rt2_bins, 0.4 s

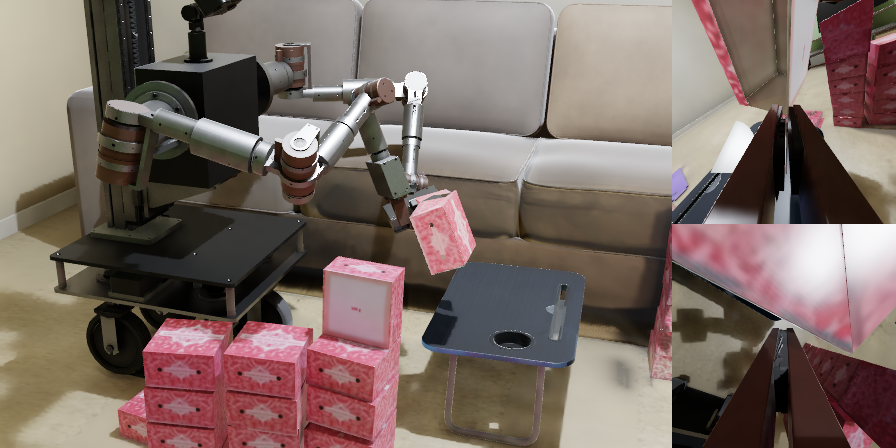R 510 -95 537, 40 -2 -92, 50 -83 24, 0. L 524 79 457, 53 -84 -14, -82 -45 -36, 3. Camera 944 -1739 1142, -32 88 -34, 94 34 0

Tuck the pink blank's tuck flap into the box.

0 145 128 129 128 128 128 255 128 128 128 128 128 128 255
